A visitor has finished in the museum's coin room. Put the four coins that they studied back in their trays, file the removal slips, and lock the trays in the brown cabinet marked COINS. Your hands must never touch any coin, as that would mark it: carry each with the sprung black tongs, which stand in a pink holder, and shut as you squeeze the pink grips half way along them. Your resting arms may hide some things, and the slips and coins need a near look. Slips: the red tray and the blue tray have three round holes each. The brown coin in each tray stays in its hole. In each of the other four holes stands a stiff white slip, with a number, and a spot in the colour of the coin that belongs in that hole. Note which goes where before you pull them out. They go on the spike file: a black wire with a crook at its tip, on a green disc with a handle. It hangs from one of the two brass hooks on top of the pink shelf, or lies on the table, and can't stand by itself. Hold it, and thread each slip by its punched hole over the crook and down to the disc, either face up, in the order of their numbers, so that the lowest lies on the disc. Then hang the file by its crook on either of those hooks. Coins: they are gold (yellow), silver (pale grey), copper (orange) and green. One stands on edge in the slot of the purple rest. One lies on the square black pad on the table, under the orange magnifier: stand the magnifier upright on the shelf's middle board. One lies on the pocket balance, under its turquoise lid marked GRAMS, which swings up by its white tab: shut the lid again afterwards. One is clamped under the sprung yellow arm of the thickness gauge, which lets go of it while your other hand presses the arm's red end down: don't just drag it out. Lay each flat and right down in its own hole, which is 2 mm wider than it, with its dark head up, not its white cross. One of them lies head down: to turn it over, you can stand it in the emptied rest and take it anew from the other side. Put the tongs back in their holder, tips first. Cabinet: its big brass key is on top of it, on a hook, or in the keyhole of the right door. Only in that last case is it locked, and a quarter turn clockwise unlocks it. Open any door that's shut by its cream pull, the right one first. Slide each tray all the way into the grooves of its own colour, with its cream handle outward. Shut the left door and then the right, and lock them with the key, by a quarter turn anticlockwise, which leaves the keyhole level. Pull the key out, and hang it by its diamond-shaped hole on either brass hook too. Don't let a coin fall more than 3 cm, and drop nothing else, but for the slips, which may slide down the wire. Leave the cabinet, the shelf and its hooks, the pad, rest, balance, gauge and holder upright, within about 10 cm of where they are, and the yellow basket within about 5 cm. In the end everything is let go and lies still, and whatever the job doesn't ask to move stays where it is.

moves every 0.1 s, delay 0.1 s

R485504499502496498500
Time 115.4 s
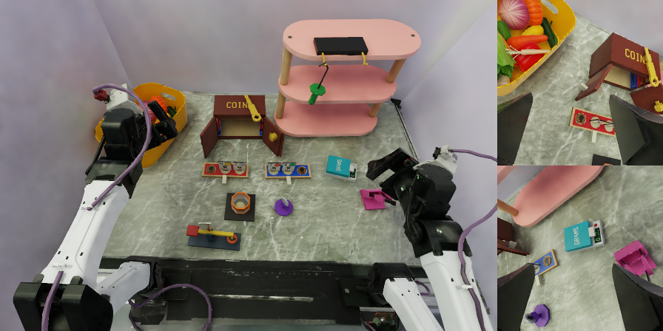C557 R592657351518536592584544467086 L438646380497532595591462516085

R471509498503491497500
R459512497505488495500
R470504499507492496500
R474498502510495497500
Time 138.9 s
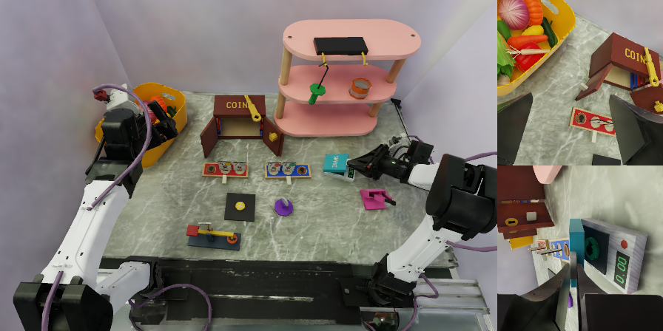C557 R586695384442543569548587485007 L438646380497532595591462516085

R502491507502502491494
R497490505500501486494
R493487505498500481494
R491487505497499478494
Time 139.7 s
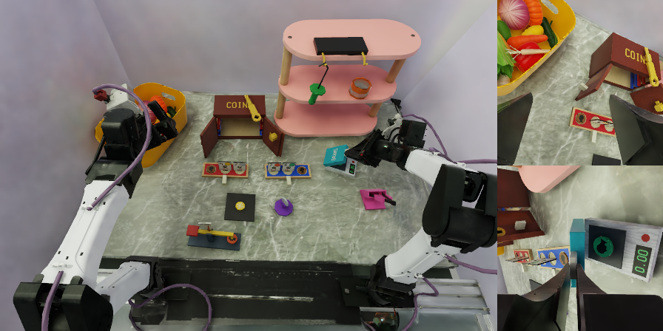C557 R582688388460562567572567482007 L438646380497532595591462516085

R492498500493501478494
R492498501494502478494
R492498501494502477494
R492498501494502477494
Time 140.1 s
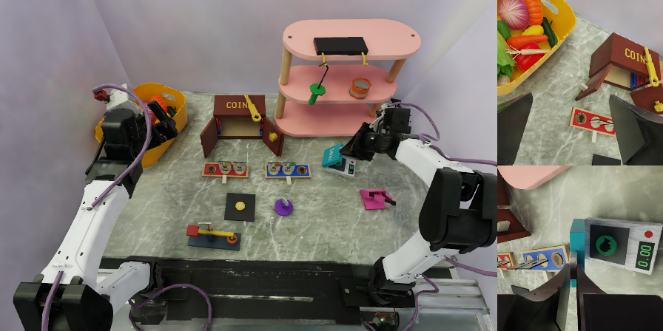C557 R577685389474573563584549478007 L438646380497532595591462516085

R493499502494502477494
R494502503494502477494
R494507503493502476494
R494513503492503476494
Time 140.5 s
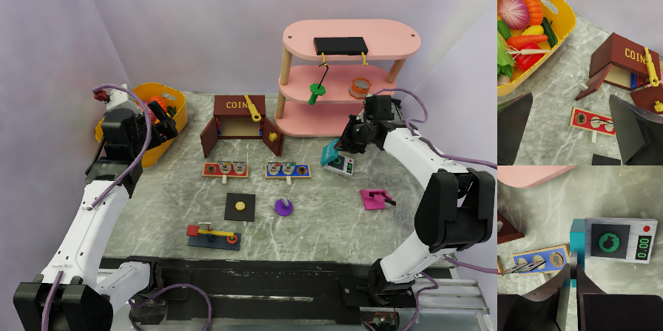C557 R572680390488579561593531478007 L438646380497532595591462516085

R494517503491503475494
R495517502491503475494
R496516503491504475494
R497516503492504475494
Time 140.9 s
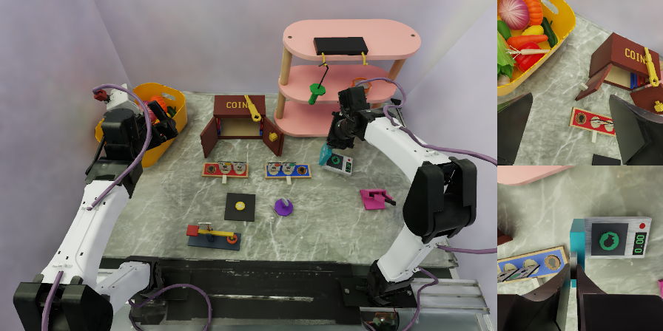C557 R566681392505583555597509478007 L438646380497532595591462516085

R502515501494504481494
R507514499495504487495
R512512498496505492495
R511511500497504494495
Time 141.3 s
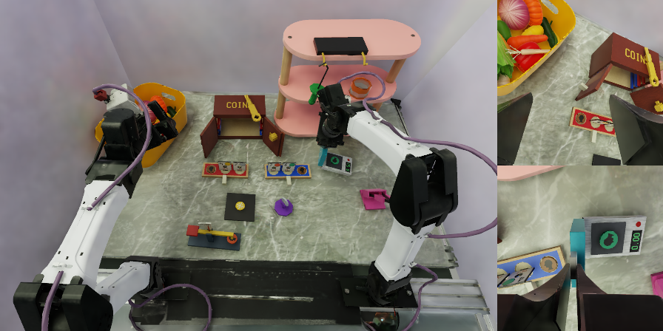C557 R564681392515584552598496478007 L438646380497532595591462516085

R509511501498504495520
R508512502498504496520
R506511502498503497518
R504509501498502498500
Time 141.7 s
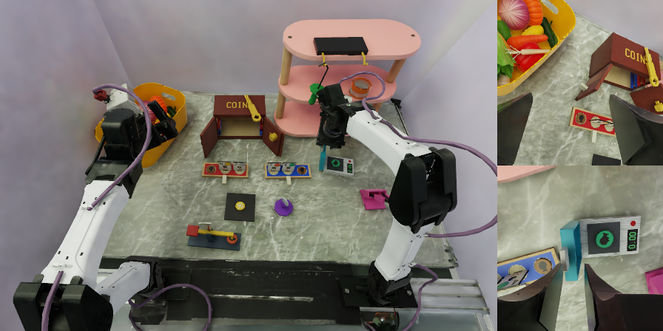C557 R566683392519584551597492476025 L438646380497532595591462516085

R502506499
R502506498
R502506498
R502491498
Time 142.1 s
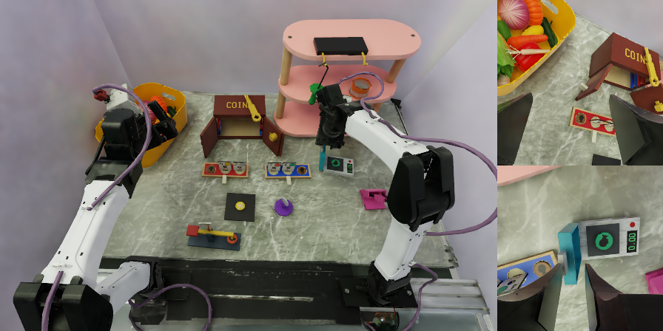C557 R566683392520583551597493475026 L438646380497532595591462516085

R502477497
R498468499507499500500
R494463501516497502500
R490465500523496503508
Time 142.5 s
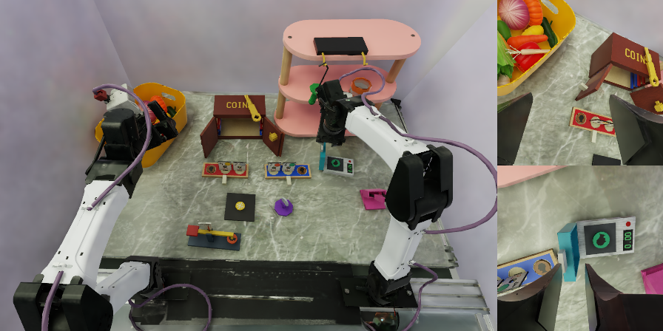C557 R566680393522583551596491474026 L438646380497532595591462516085

R487462503529494504508
R482458509534493505509
R480458514536492505500
R480459516536493505506
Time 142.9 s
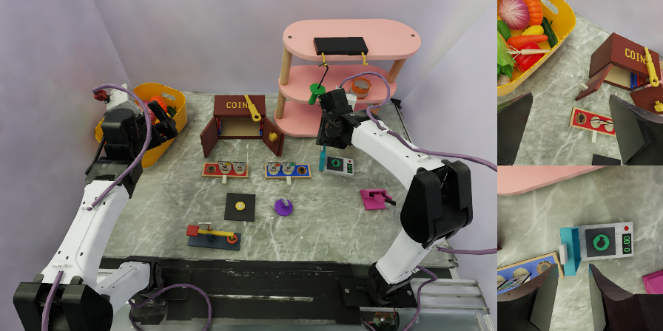C557 R565675391519571568597497476036 L438646380497532595591462516085

R480458516536493505500
R480456516537493505506
R480454514538493505500
R481451513538493505506
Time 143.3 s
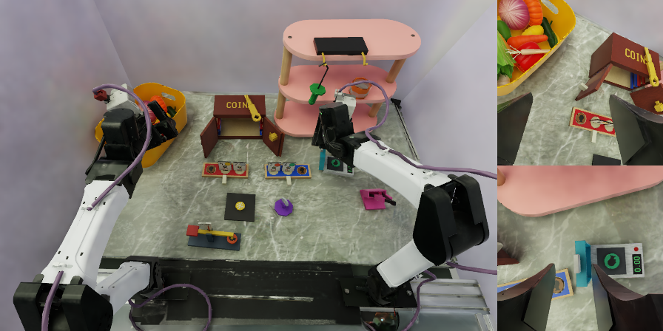C557 R561672393516552584598503480043 L438646380497532595591462516085

R481449512538492506500
R481446511539492506507
R481446509539492506500
R481444507540492506506
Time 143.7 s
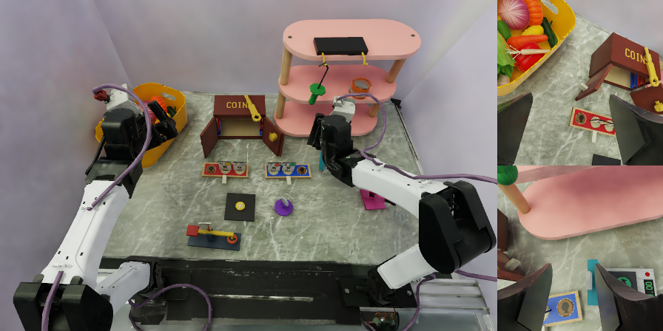C557 R558668395511528595599508486050 L438646380497532595591462516085

R480443506540492506500
R481445505539493505506
R481451504538493504500
R484459505530493503500
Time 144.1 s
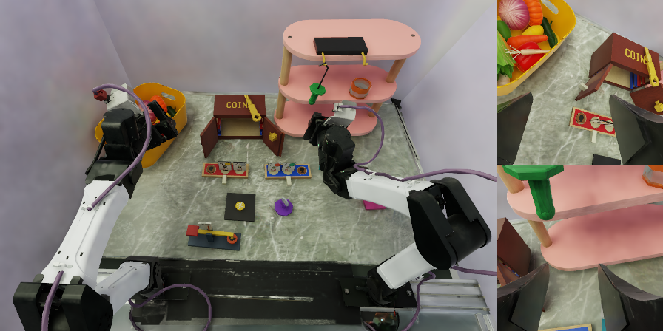C557 R555660399507500600599513494056 L438646380497532595591462516085

R488463505524494503500
R490465504518494503500
R491468503515494502500
R489471504513494501500
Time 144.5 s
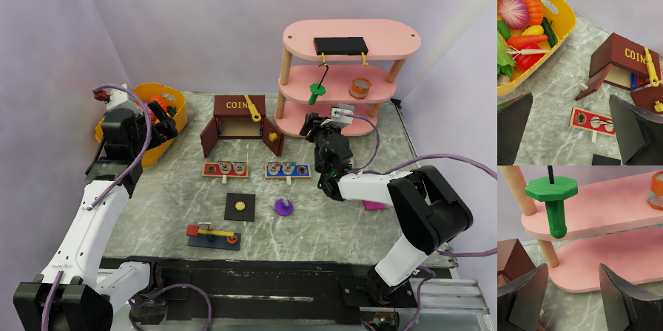C557 R553657401506487599599515496056 L438646380497532595591462516085

R489472506512494501500
R490472508512494501500
R491472506511494500500
R492473503510494500500
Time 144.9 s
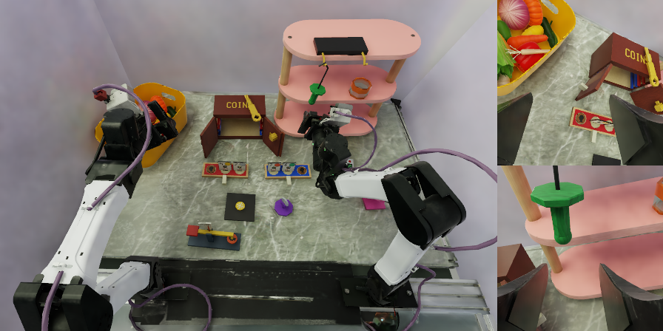C557 R552657403506484599599515497056 L438646380497532595591462516085

R492474500509494500500
R492474499509495500500
R492475499509495500500
R493475499509495500500
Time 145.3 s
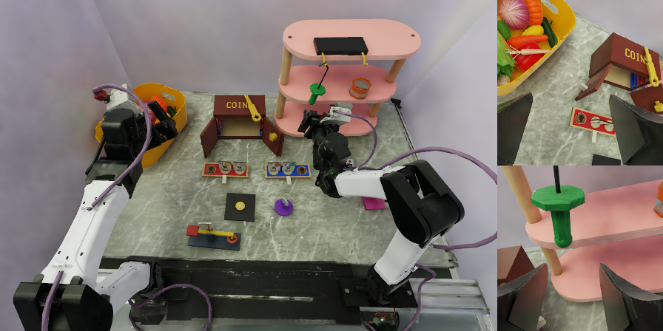C557 R552656404505483598599515498056 L438646380497532595591462516085

R493477499508495501500
R496483499506497500500
R498489499504498500500
R500493499
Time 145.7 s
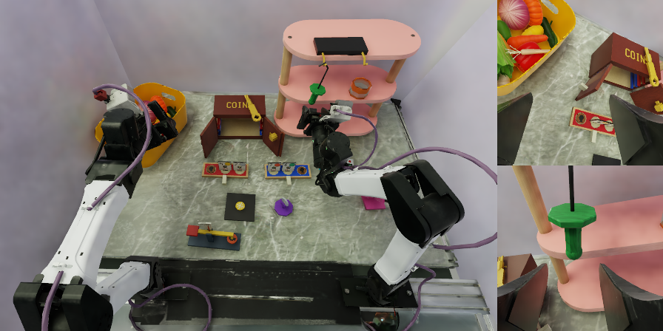C557 R550651404501476597599515503056 L438646380497532595591462516085

R501497499
hold
hold
hold
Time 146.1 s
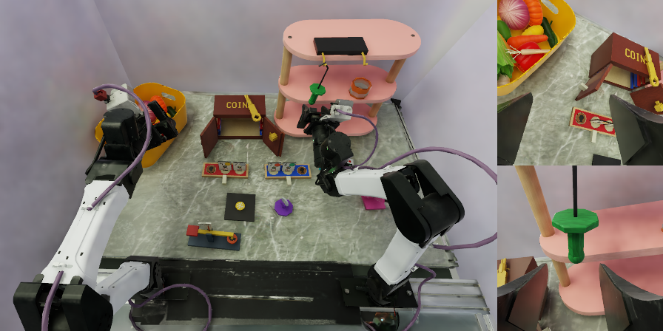C557 R550650404500475597599514504056 L438646380497532595591462516085

R501497507
R501496515
R500494523500502500491
R498500527498501499491
R495514523495501498489
R495524519492500496495
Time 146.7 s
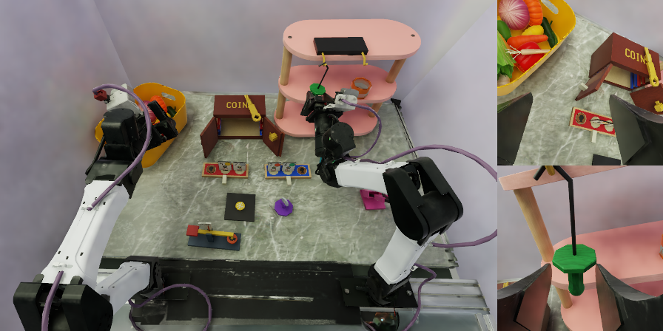C557 R551641410503468595598517502047 L438646380497532595591462516085

R495525513492500496493
R496524512492500496495
R496525510492499497491
R496526508492499497491
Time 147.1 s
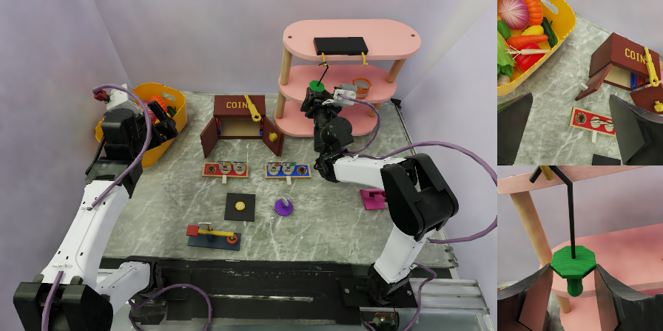C557 R551641412504468595598517502045 L438646380497532595591462516085

R496527507492499497492
R496527506492500497490
R496527506492500497490
R496527506492500497490
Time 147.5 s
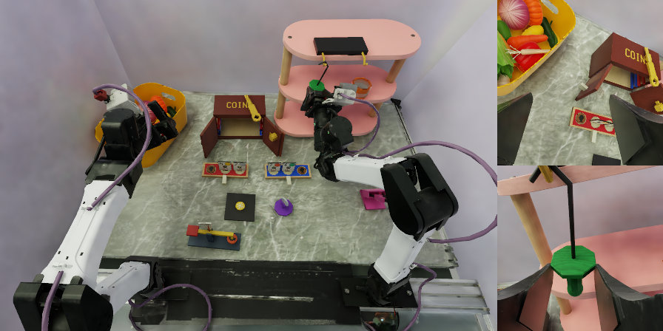C557 R551641412503468595598517502045 L438646380497532595591462516085

R496527506492500497490
R497526505492500497490
R497526503492500497490
R498524502493500497490
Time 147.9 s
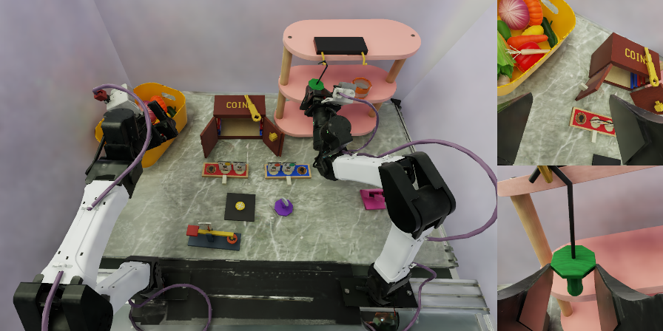C557 R551641413504468595598518502045 L438646380497532595591462516085

R498520502493500496490
R497515502493500496490
R497507501493500496490
R497499501493500497490
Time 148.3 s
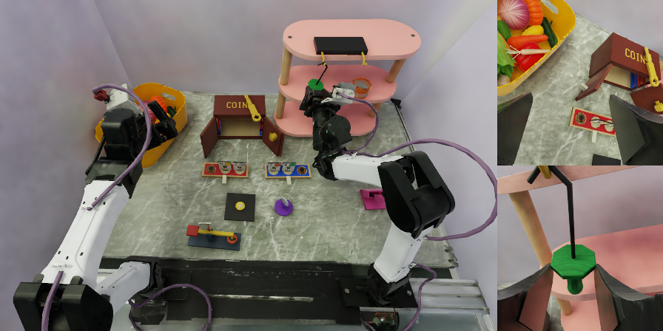C557 R551641414504469595598518502045 L438646380497532595591462516085

R497492500494500497490
R498485498495500497490
R499486497497500498490
R500486496
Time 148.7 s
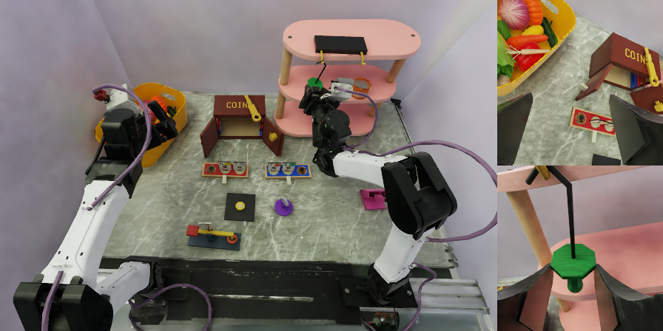C557 R550641415503475597599515501045 L438646380497532595591462516085

R501486487
R502486481
R502486476
R502487477
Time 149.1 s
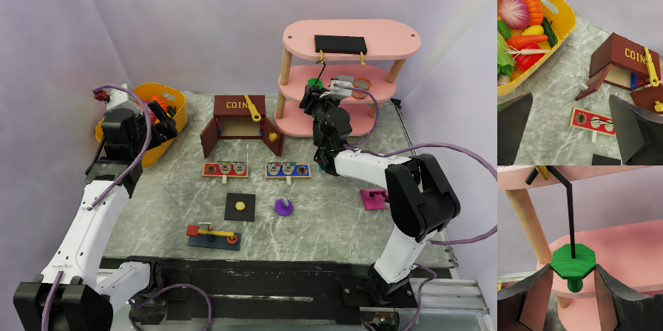C557 R551642414503477597599514500045 L438646380497532595591462516085

R501487478
R501487479503500501490
R501487478503500501490
R501487477503500501490
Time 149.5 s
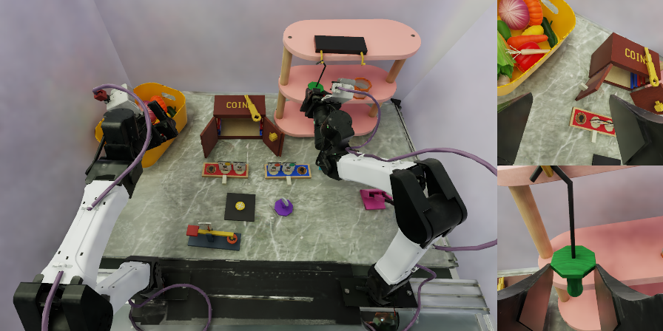C557 R551641411502478598599514501045 L438646380497532595591462516085

R501487478504500501490
R500487478504500501490
R500487480504500501490
R500486483504500501490
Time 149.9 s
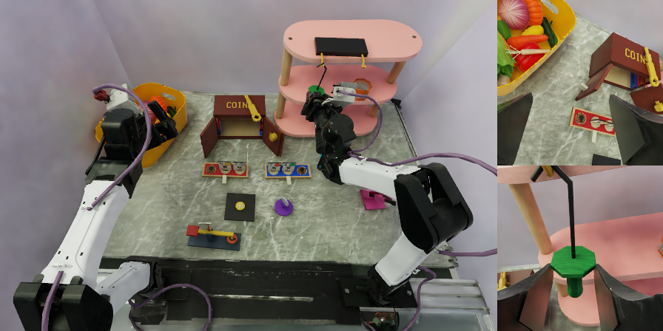C557 R551642408503479598599514500045 L438646380497532595591462516085

R500486486505500501490
R500485488505500501490
R500485488505500501490
R501485488505500501490
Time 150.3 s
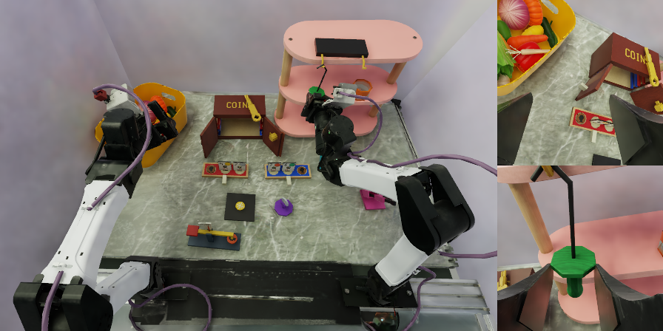C557 R551642407503479598599514500045 L438646380497532595591462516085

R500485489505500501490
R500485492505500502490
R499484496505500502490
R499484498505499502490
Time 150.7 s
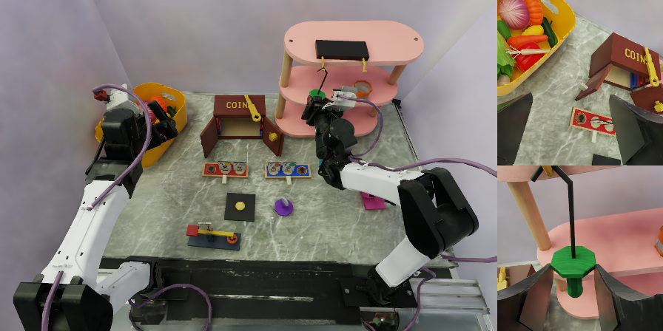C557 R551642405504479598599513499045 L438646380497532595591462516085

R499484498505499502490
R499485498505499503490
R499485498505499503490
R499487499504499502490
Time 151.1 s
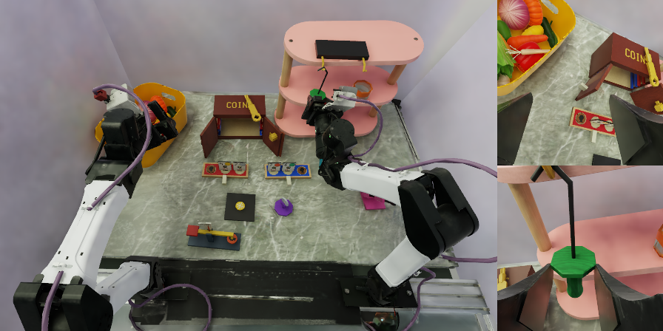C557 R551641404504478597599513499045 L438646380497532595591462516085

R499491500503499502490
R499495500
R499498501
R502498502
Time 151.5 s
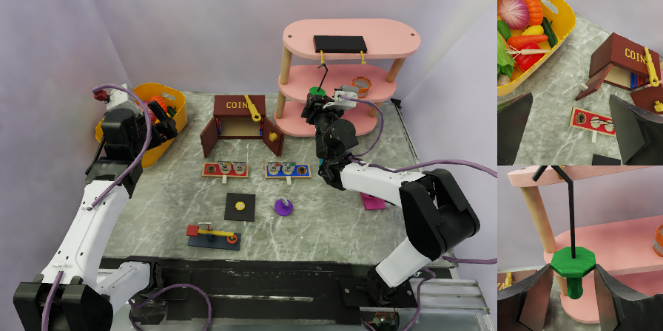C557 R550639404502476597599514501045 L438646380497532595591462516085

R503498502
R503499502
R503499502
R503498502
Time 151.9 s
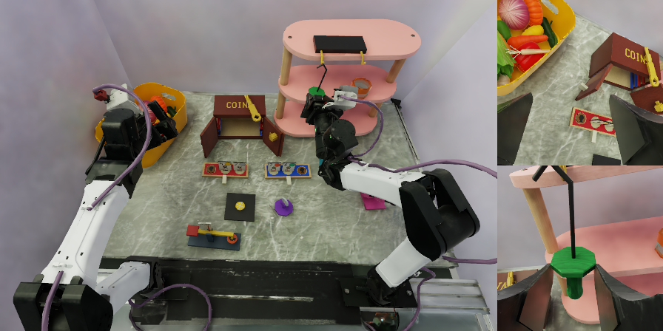C557 R550639404502475597599514502045 L438646380497532595591462516085

R502499502
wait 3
R501494501
R501489501
R501485503
R501483506
R501488510
R502494512
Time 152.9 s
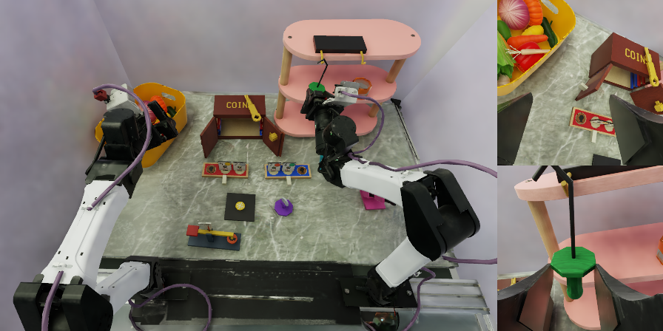C557 R549634405502473596599515502045 L438646380497532595591462516085

R502500511
R501508511496500498490
R498513512496499497490
R497516514495499497490
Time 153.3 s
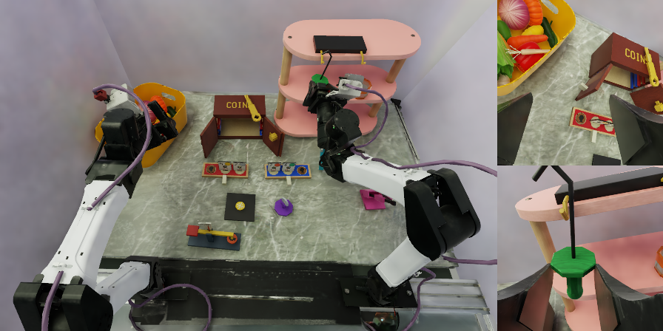C557 R551630407504471596599517501045 L438646380497532595591462516085

R497520513495499497490
R498522511495499497490
R498520508496499498490
R498517507496499498490
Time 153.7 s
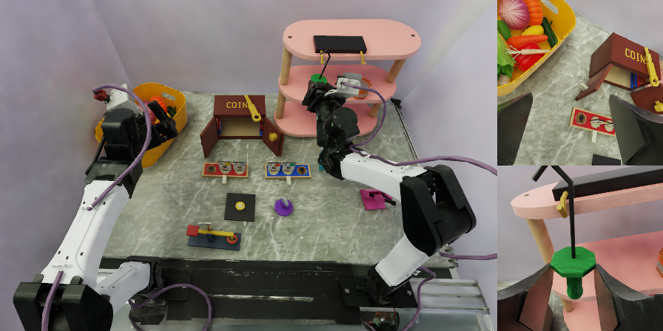C557 R551633409503472596599516501045 L438646380497532595591462516085

R498514505497499498490
R499512505497499499490
R499512504497499499490
R499512504497499499490
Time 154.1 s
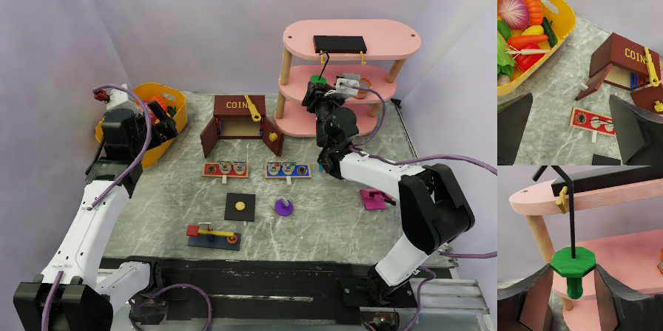C557 R550633409503473596599516501045 L438646380497532595591462516085

R499511504497500498490
R499509503
R499506502
R500503501
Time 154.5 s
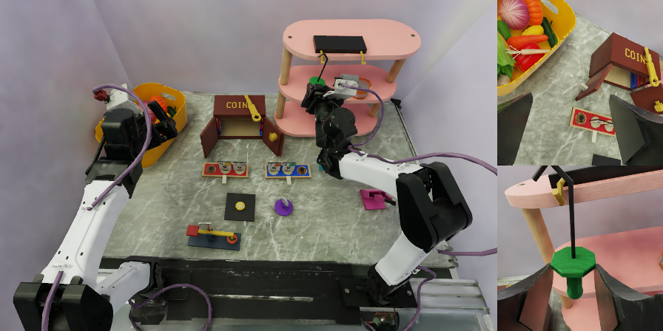C557 R550636410503475597599515501045 L438646380497532595591462516085

hold
hold
hold
hold
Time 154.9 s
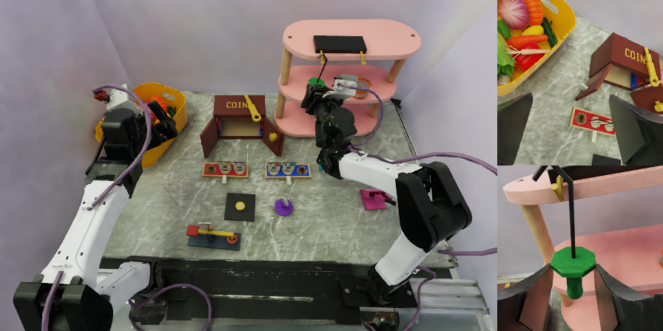C557 R550637410502476597599514501045 L438646380497532595591462516085

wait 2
R500498500
R501501500
R501505500
R501505500
R501508500
R502509499
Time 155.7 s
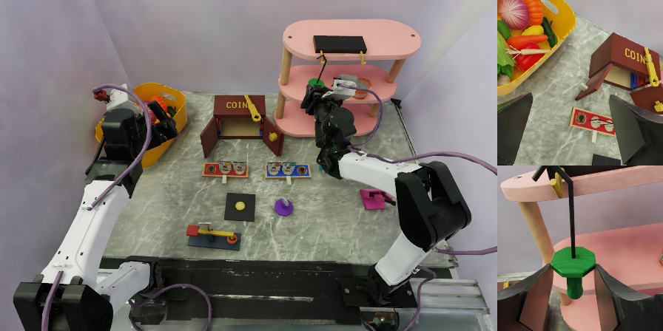C557 R550638411502477597599514501045 L438646380497532595591462516085

R502507499
R502508498
R501508497
R501509497
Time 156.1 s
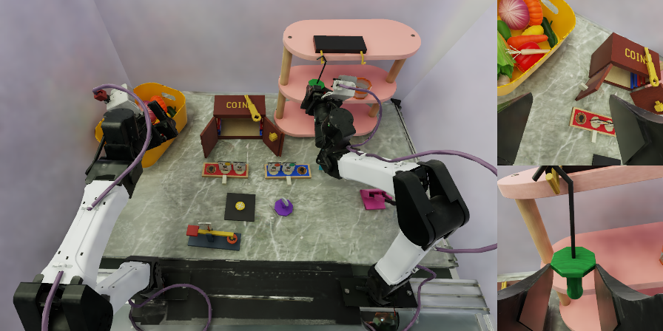C557 R551638411503476597599514501045 L438646380497532595591462516085

R501511497
R502511496
R502511496
R502510496
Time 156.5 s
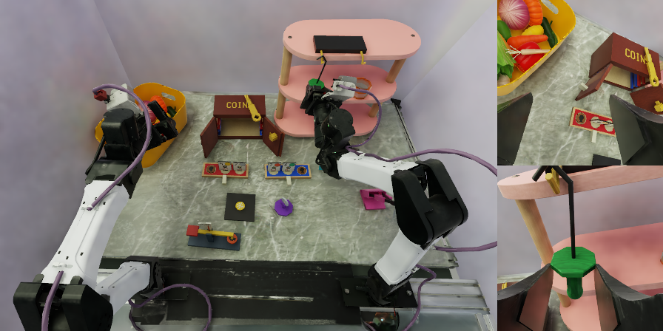C557 R551639411503475597599515501045 L438646380497532595591462516085

R501509496
R501509496
R501508497
R500504498
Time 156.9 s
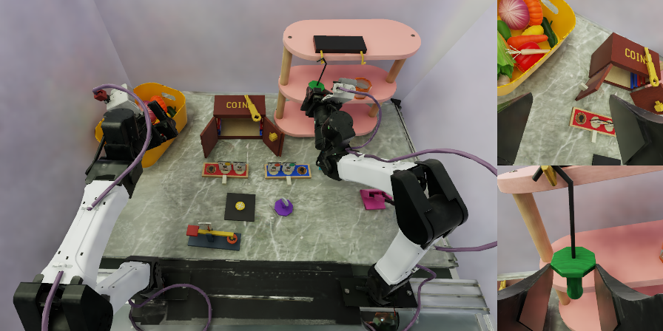C557 R551640411503476597599514501045 L438646380497532595591462516085

hold
hold
hold
hold
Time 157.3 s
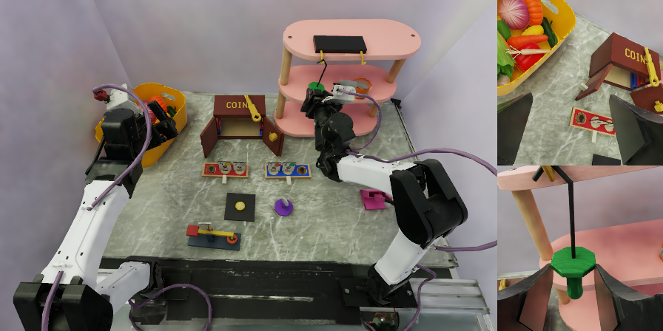C557 R551640410503475597599515501045 L438646380497532595591462516085

hold
hold
hold
R500502500
R500502500
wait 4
R500501500500500500524
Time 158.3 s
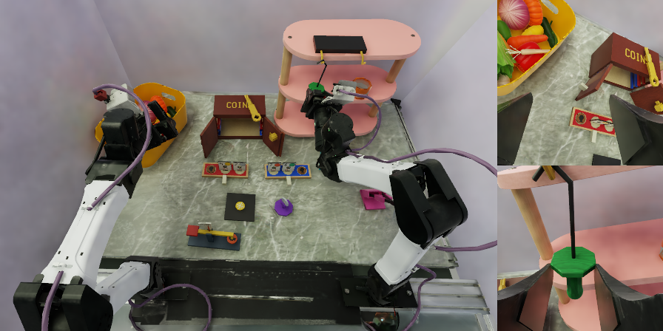C557 R551641410503475597599514501045 L438646380497532595591462516085

R500501500500500500524
R500501500500500500520
hold
hold
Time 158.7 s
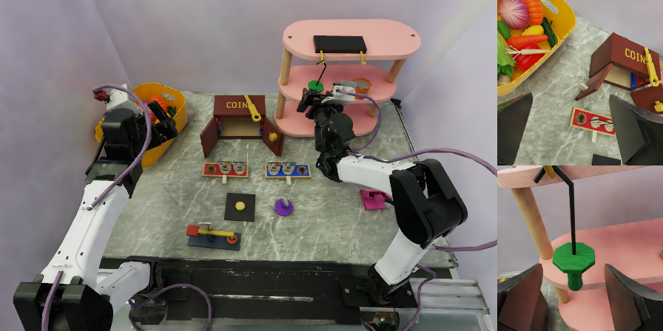C557 R551641410502475597599514501068 L438646380497532595591462516085

hold
hold
R499505504
R497509508500501500500
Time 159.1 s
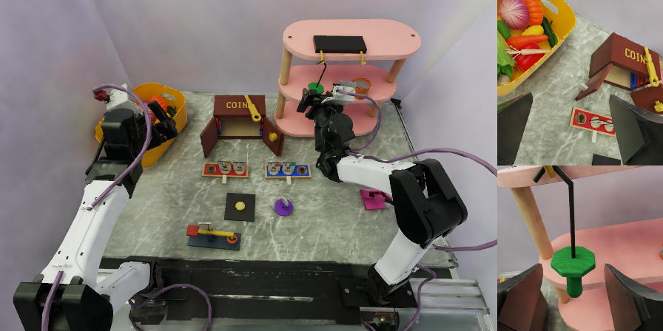C557 R551641410503475597599514501068 L438646380497532595591462516085

R497511509
R497508509
R498499507502502501500
R499493507503502502500
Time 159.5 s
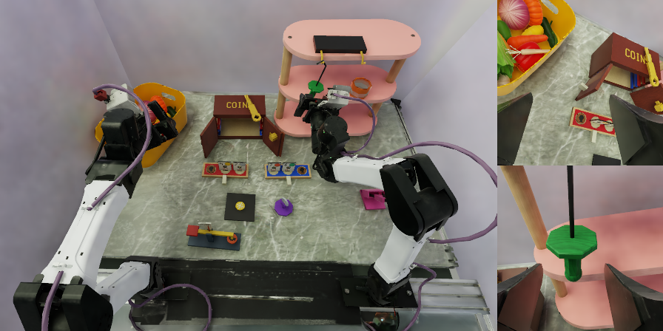C557 R550649413502479598599513501068 L438646380497532595591462516085

R499492507504502502500
R499490508504503503500
R499488507504503503500
R499485507504503503500
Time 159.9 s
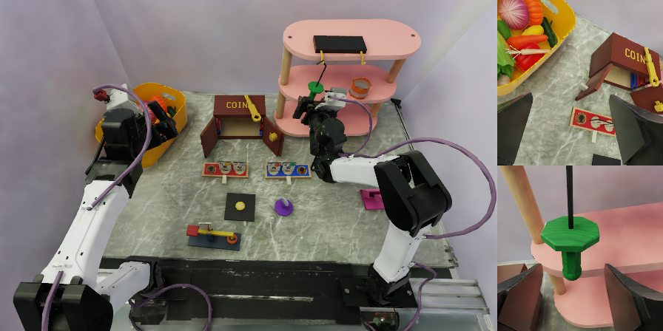C557 R549652414502480598599512500068 L438646380497532595591462516085

R500483506504502503500
R500483506504502503500
R500484505504502503500
R500484504504502503500
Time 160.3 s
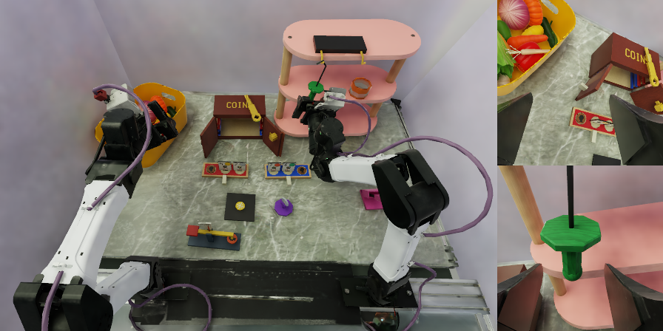C557 R549652415502479598599512500068 L438646380497532595591462516085

R500484504504502503500
R500483504504502503500
R500483504504502503500
R500486503503502502500
